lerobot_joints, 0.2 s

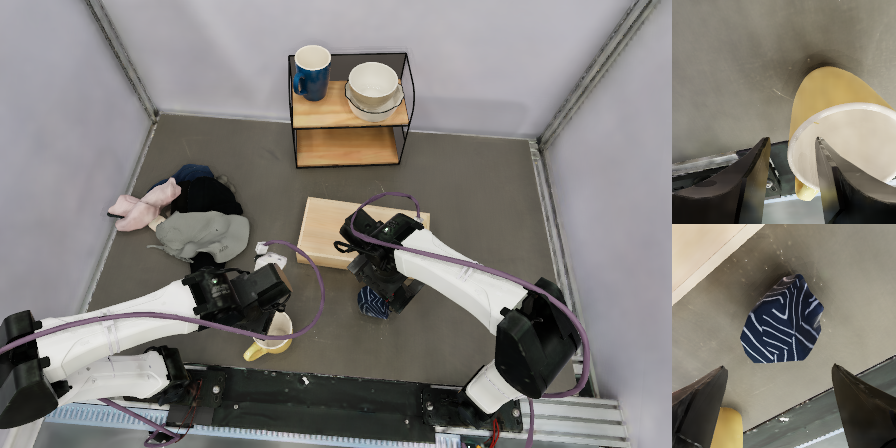R joints 46 94 72 -67 15 86, 211 -103 107, 18 -17 -97, -65 -76 1, 86. L joints -57 67 47 -56 -13 -39, 122 148 99, 30 -7 -95, -27 -96 -1, 38. Camera -83 -14 921, 48 1 -88, 7 -100 2
{"right_j1.pos": 46.2, "right_j2.pos": 94.4, "right_j3.pos": 72.2, "right_j4.pos": -66.9, "right_j5.pos": 15.3, "right_j6.pos": 86.1, "right_grip.pos": 99, "left_j1.pos": -56.9, "left_j2.pos": 67.2, "left_j3.pos": 46.6, "left_j4.pos": -56.0, "left_j5.pos": -12.8, "left_j6.pos": -38.9, "left_grip.pos": 43}

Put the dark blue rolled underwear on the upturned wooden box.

{"right_j1.pos": 46.5, "right_j2.pos": 96.6, "right_j3.pos": 66.0, "right_j4.pos": -59.4, "right_j5.pos": 16.9, "right_j6.pos": 88.0, "right_grip.pos": 100, "left_j1.pos": -56.7, "left_j2.pos": 66.5, "left_j3.pos": 45.1, "left_j4.pos": -54.2, "left_j5.pos": -12.5, "left_j6.pos": -39.3, "left_grip.pos": 44}
